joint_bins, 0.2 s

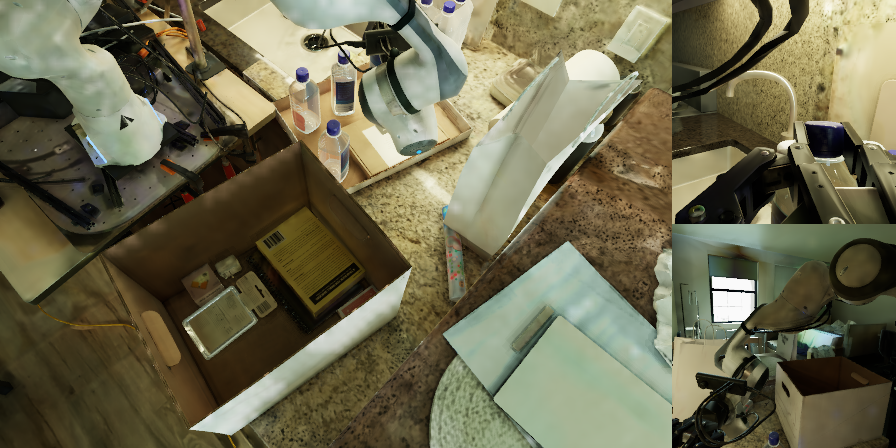R joints 30 44 6 -103 78 80 31, 281 535 284, -75 65 11, 66 75 5, 29. Camera 756 -140 883, -31 33 -89, 74 68 -1

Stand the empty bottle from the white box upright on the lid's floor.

132 158 132 162 115 110 139 42
